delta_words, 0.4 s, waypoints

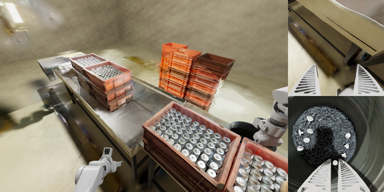R 631 660 343, 2 99 -11, 99 -4 -14, 19. L -216 846 384, -2 86 50, 100 3 0, 119. Base. Camera 799, 0 58 81, 100 0 0

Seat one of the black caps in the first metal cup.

R down 4 near 3 tipaway 0 open 1 L right 0 B500500500
